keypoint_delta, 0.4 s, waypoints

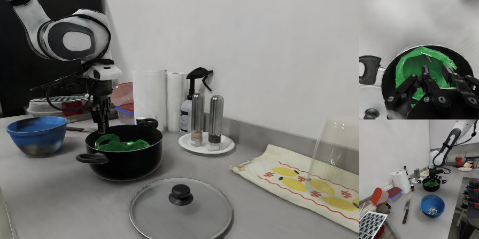R -242 239 682, -1 100 5, -1 -5 100, 34. Camera 368, 1 29 96, 100 -2 0

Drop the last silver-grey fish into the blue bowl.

R519531498497500506508500496
